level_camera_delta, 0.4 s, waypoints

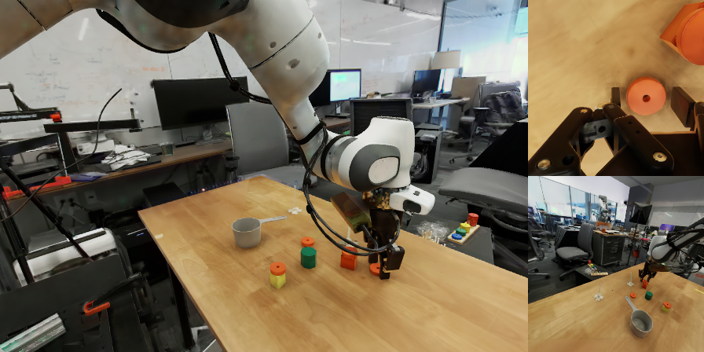R 243 415 513, 0 100 0, -6 0 100, 54. Camera 429, -2 32 95, 100 6 0

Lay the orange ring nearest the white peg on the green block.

R498490499499500500446
